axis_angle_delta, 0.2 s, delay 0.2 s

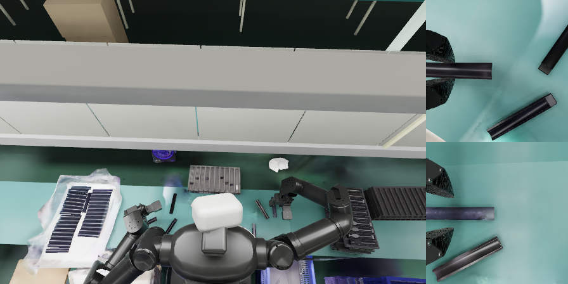R 319 -384 42, 0 -1 -100, 0 100 -1, 44. L 186 395 56, 0 0 -100, -88 -47 0, 20. Camera -83 7 1436, 52 1 -85, 3 -100 1

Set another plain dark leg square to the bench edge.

right position: -0.1 0.1 0.2; rotation: 0.94 -0.02 0.34 0.2; gripper: 4.5
left position: 0.0 0.1 0.4; rotation: 0.66 0.17 -0.73 0.4; gripper: 0.8
